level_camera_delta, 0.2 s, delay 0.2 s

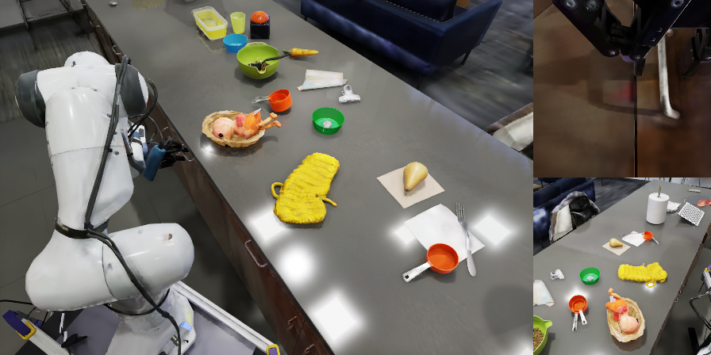R -329 886 829, 68 58 45, 48 -82 32, 40. Camera 781, 0 78 63, 100 0 0

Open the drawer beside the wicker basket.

R501499499499500499460
